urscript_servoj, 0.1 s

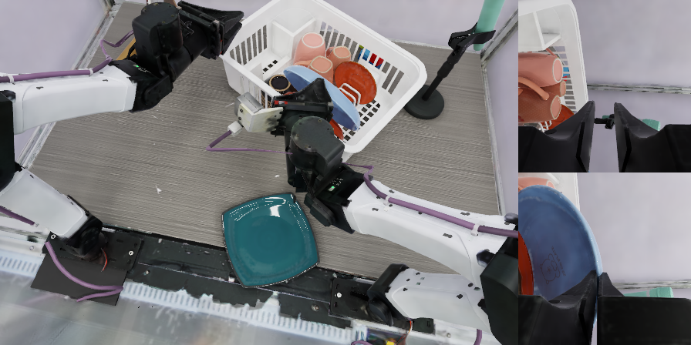R joints 55 75 35 38 42 -81, 318 -95 247, 98 22 -3, 6 -14 99, 5. L joints -26 89 54 29 -10 -86, 444 83 254, 96 -27 -12, 9 -11 99, 21. Camera -98 -68 715, 43 8 -90, 19 -98 1
servoj([0.9570, 1.3138, 0.6125, 0.6686, 0.7416, -1.4073]) # right
rq_move(241) # right
servoj([-0.4480, 1.5582, 0.9350, 0.5075, -0.1751, -1.5045]) # left
rq_move(196) # left

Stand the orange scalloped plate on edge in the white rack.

servoj([0.9642, 1.3688, 0.5602, 0.8074, 0.7487, -1.4143]) # right
rq_move(255) # right
rq_move(199) # left
